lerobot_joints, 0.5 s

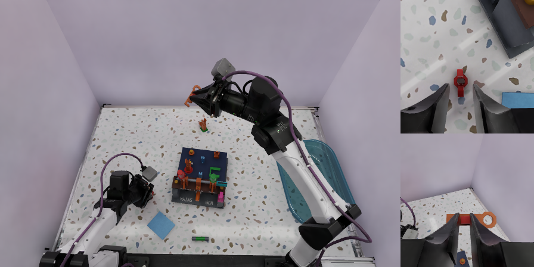R joints 34 99 119 -18 -29 -9, 374 38 501, 46 89 4, 87 -46 16, 14. L joints -4 64 24 -9 21 24, 259 236 53, 58 -41 -71, -58 -81 0, 33. Camera -94 14 996, 56 1 -83, 1 -100 -1
{"right_j1.pos": 33.7, "right_j2.pos": 99.3, "right_j3.pos": 119.5, "right_j4.pos": -17.8, "right_j5.pos": -28.9, "right_j6.pos": -8.9, "right_grip.pos": 16, "left_j1.pos": -4.1, "left_j2.pos": 64.3, "left_j3.pos": 24.3, "left_j4.pos": -9.2, "left_j5.pos": 21.2, "left_j6.pos": 23.6, "left_grip.pos": 38}

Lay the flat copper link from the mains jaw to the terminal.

{"right_j1.pos": 36.2, "right_j2.pos": 102.1, "right_j3.pos": 114.0, "right_j4.pos": -8.9, "right_j5.pos": -25.9, "right_j6.pos": -16.6, "right_grip.pos": 0, "left_j1.pos": -4.1, "left_j2.pos": 64.3, "left_j3.pos": 24.3, "left_j4.pos": -9.2, "left_j5.pos": 21.2, "left_j6.pos": 23.6, "left_grip.pos": 39}
